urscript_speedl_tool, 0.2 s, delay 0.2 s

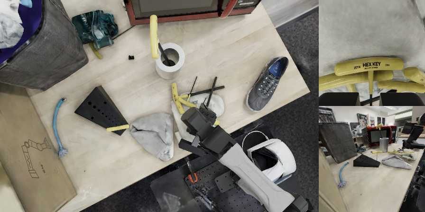R 160 833 36, -1 94 34, -92 -15 37, 2. Camera 896, 0 100 4, 100 0 0

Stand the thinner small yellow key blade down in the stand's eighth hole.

speedl(in_tool([-0.011, 0.068, -0.156, -0.25, -0.18, 0.26]), a=5)
rq_move(255)
